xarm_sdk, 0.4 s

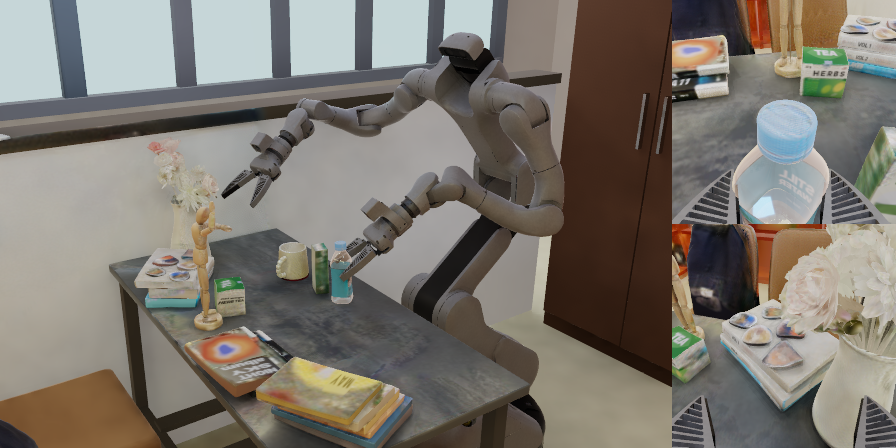R 565 -357 208, 79 21 -57, 25 -97 0, 119. L 473 56 102, 79 -17 -59, -21 -98 0, 69. Camera 1450 1490 868, -52 -78 -34, -83 56 0
right.set_servo_cartesian([564.8, -356.6, 208.3, 179.6, -55.1, 15.1])
right.set_gripper_position(844)
left.set_servo_cartesian([473.3, 56.3, 102.3, 180.0, -54.0, -12.0])
left.set_gripper_position(491)

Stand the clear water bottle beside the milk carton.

right.set_servo_cartesian([564.5, -356.4, 208.1, 179.6, -55.1, 15.1])
right.set_gripper_position(848)
left.set_servo_cartesian([474.0, 56.1, 93.2, 179.9, -54.0, -12.0])
left.set_gripper_position(444)
